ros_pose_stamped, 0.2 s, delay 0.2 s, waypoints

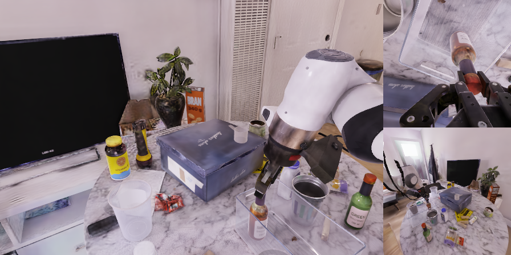R 478 159 169, 24 4 -97, -16 99 0, 26. Camera 267 592 577, 65 -61 -45, -70 -71 -3
pose: {position: {x: 0.4780, y: 0.1587, z: 0.1688}, orientation: {x: -0.080, y: 0.989, z: 0.011, w: 0.121}}
gripper: {position: 0.0262}

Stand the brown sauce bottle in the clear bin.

pose: {position: {x: 0.4775, y: 0.1576, z: 0.1665}, orientation: {x: -0.075, y: 0.989, z: 0.010, w: 0.125}}
gripper: {position: 0.0562}
